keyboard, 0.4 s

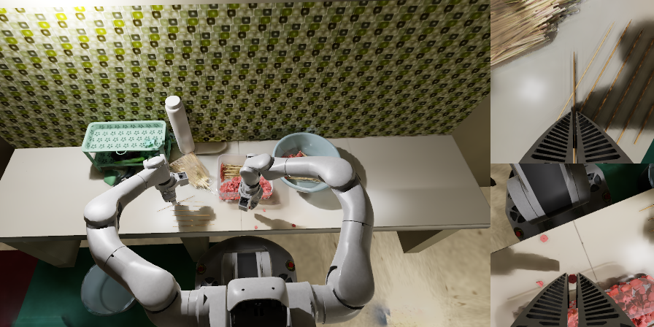R 28 1234 553, 0 100 0, -94 0 34, 12. L -326 1275 589, 0 100 0, 44 0 -90, 2. Camera 1293, 1 84 54, 100 -1 0

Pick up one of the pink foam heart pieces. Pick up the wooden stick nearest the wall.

R> x12 L> z11
